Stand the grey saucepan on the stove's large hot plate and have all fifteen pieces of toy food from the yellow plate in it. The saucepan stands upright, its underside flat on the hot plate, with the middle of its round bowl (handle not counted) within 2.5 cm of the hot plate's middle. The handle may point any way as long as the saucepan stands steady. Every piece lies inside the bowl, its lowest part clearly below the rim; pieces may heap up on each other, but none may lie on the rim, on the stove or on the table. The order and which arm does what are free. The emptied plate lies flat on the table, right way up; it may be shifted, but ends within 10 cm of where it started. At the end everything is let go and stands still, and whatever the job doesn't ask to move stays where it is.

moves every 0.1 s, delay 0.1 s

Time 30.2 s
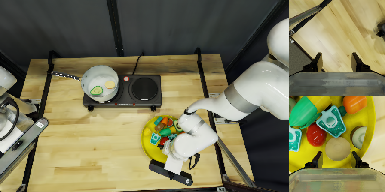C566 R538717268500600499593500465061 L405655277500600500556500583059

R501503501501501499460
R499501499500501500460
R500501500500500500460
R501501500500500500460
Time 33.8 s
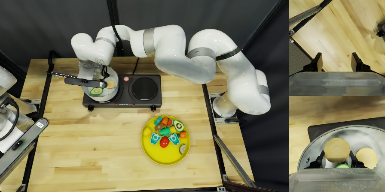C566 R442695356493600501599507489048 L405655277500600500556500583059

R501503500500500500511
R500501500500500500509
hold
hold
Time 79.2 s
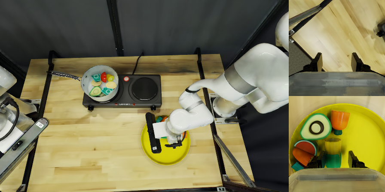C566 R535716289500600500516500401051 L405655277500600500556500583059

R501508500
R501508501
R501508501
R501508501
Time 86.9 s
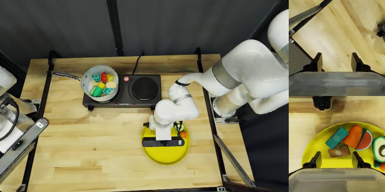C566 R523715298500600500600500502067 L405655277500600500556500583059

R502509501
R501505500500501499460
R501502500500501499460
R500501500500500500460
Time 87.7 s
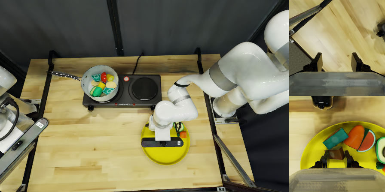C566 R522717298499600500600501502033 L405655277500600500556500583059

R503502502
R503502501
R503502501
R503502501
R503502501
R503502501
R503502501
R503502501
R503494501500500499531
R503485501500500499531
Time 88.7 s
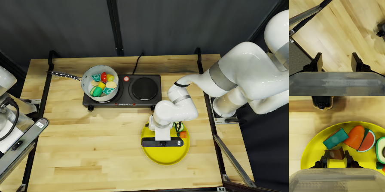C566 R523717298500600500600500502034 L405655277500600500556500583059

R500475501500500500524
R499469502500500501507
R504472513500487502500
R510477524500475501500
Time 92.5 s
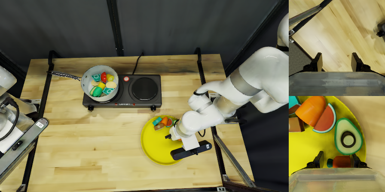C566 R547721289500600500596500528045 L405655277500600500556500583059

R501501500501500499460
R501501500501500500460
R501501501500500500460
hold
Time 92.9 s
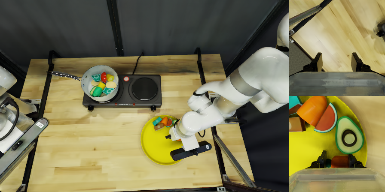C566 R547721289500600500596500528044 L405655277500600500556500583059

hold
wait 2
R501491500
R501482500
R497470499
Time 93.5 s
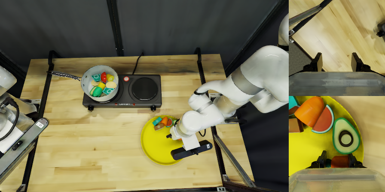C566 R548719290501600501596499528044 L405655277500600500556500583059

R496462500
R480461509499501502490
R466463519499503502490
R456468528501513502490
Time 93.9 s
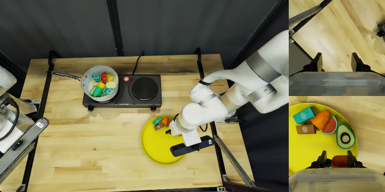C566 R544706294502600501596498528044 L405655277500600500556500583059

R450472534502521502490
R449476537503525501490
R448478538503527501490
R448478538503527501490
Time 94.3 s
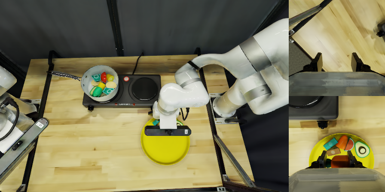C566 R524694309501600504600499495044 L405655277500600500556500583059

R448478539503527500490
R447479539503526499490
R447479539503527499490
R447480539503527499490
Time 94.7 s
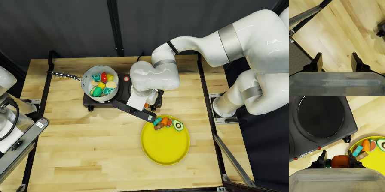C566 R500684327505600507586499449044 L405655277500600500556500583059

R446481539503527499490
R445485539502526499490
R445487540502525499490
R447495539502517499490
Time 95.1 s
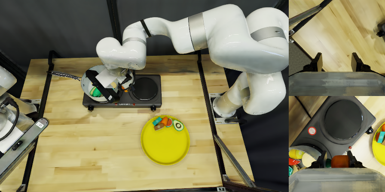C566 R481677342511599507562499422044 L405655277500600500556500583059

R449502537501508500490
R462518528501504500490
R473530519
R488532509
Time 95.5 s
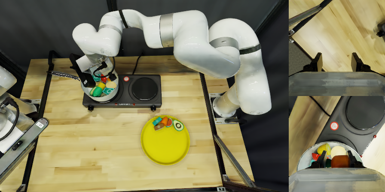C566 R463680355511599507553500415044 L405655277500600500556500583059

R497527504
R501519501
R501514501
R500507501500500500514
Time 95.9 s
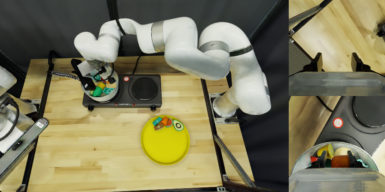C566 R461690356512599507553500415044 L405655277500600500556500583059

R501503501500500500511
R500500501500501500509
hold
hold
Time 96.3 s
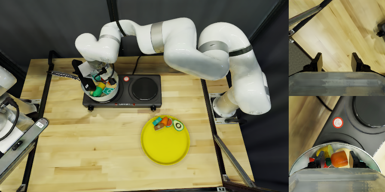C566 R461691356512599507553500415054 L405655277500600500556500583059

hold
hold
R500491500
R500481500
R498464500
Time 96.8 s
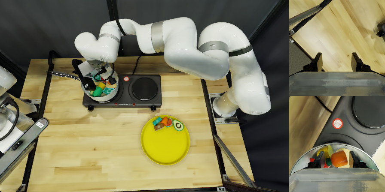C566 R461689356513599507552499415054 L405655277500600500556500583059

R498452500
R496449500500498502500
R496453500500496502500
R504470491500492502510
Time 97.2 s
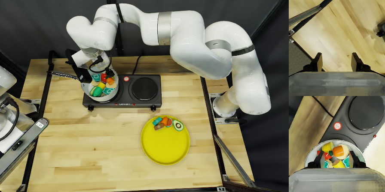C566 R462671356513599507554499416054 L405655277500600500556500583059

R511485483500489502510
R524495472499484501507
R530499465498480502500
R534507463498479501500
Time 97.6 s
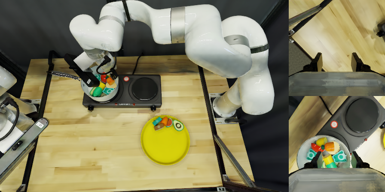C566 R467666348508599508571500429064 L405655277500600500556500583059

R533515465498479502500
R533528465497477501500
R534537466497474500500
R532546469497473500500
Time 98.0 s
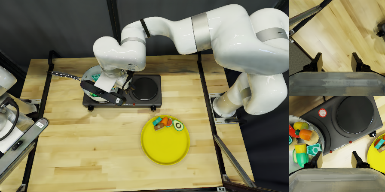C566 R480674332502600506591501460064 L405655277500600500556500583059

R530549470496473500500
R528549474497477499500
R525547477498481499500
R519535483498489498500
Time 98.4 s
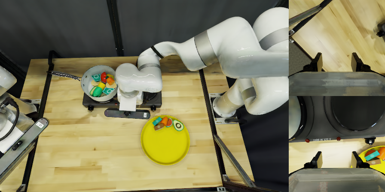C566 R490694320499600501600501498064 L405655277500600500556500583059

R514525489499497498500
R505511495
R503504499
hold
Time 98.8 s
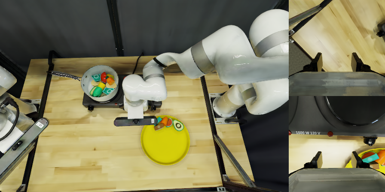C566 R495703316500600500600500504064 L405655277500600500556500583059

hold
R507500495
R515499490
R529499481
R539499475
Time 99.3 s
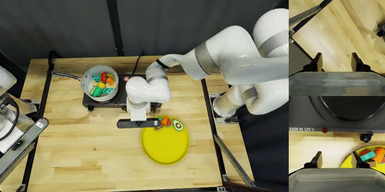C566 R500703313500600500600500504064 L405655277500600500556500583059

R546500472
R549500470
R538507477
R526514485
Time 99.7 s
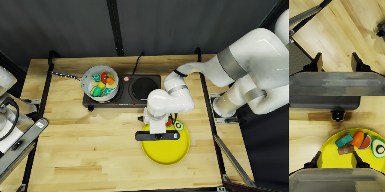C566 R518704301500600500600500504064 L405655277500600500556500583059

R514524493
R505531499
R504527501
R504518501
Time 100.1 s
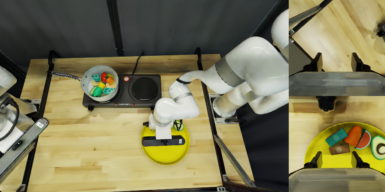C566 R522713298499600500600501504064 L405655277500600500556500583059

R501511500
R501510500
R496506500
R493502500
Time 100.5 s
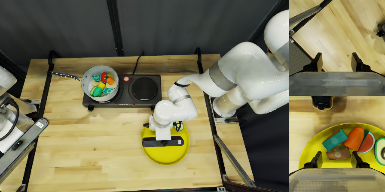C566 R522718298500600500600500504064 L405655277500600500556500583059

R490500500
R490500500
R494503500500500500508
R498505500500499500508
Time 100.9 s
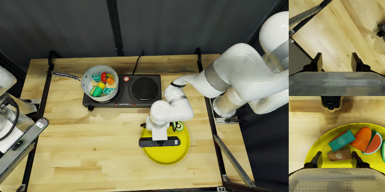C566 R519718298500600500600500504065 L405655277500600500556500583059

R500505500500499500505
R500503500
R500502500501500500460
R500502500501500500460
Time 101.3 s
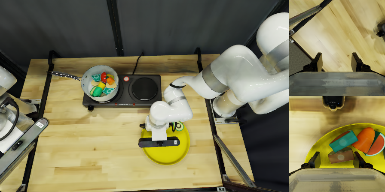C566 R519720298500600500600500505065 L405655277500600500556500583059

R500501500500500500460
R500500500500500500460
R501500500500500499460
R501500500500500499460
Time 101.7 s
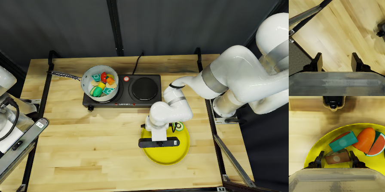C566 R519720298500600500600500505052 L405655277500600500556500583059

hold
hold
R500491500
R500482500
R497466499
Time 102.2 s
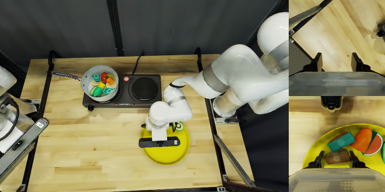C566 R519718298501600501600499505052 L405655277500600500556500583059

R497455499
R485454504499501502490
R476459510
R461462520497514502490
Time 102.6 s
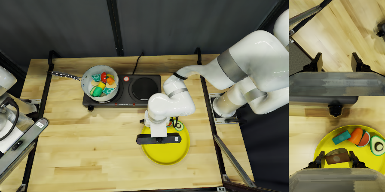C566 R517702300502600501600498504052 L405655277500600500556500583059

R450464528495527502490
R445468531495533503490
R444471531494537503490
R445474533494537503490
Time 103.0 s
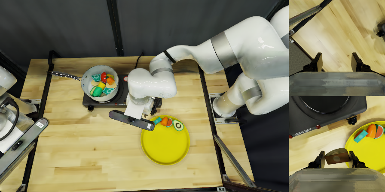C566 R496688312498600494592500462052 L405655277500600500556500583059

R444476534495537504490
R443479533496538505490
R442482534496538506490
R442489535497537507490
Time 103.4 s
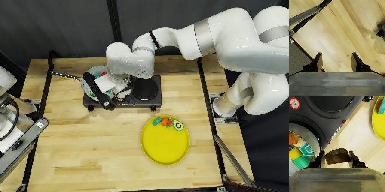C566 R472678326486599491554500416052 L405655277500600500556500583059

R442494536498537506490
R444500534499526504490
R444503534500516503490
R454515528500509501490
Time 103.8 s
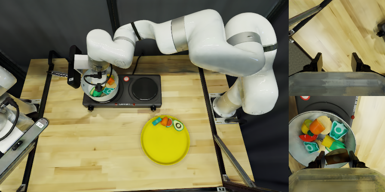C566 R448675341475597498509500400052 L405655277500600500556500583059

R463524521
R480528512
R491527506
R497520501
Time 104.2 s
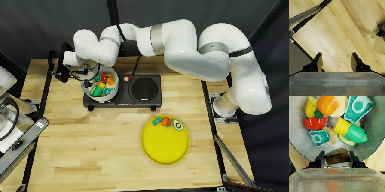C566 R435684349474597499504500400052 L405655277500600500556500583059

R500514500
R501507500500499500514
R501503500500499500511
R500500500500500500509
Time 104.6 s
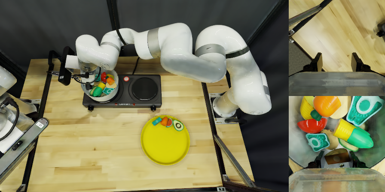C566 R435689349474597499505501400057 L405655277500600500556500583059

hold
hold
hold
hold
